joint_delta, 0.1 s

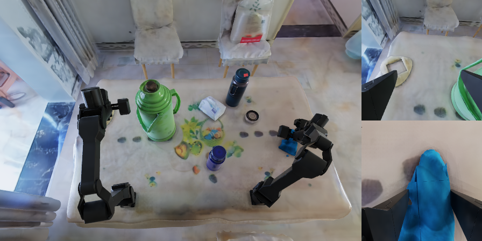R joints -42 104 59 -26 -7 -19, 291 -538 20, 32 -13 -94, -38 -92 0, 51. L joints 8 70 74 -44 -1 1, 352 354 286, 75 13 -65, 14 -99 -3, 86. Camera -105 45 976, 47 1 -88, -1 -100 -1

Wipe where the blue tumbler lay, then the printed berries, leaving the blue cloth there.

R523501499502501518498
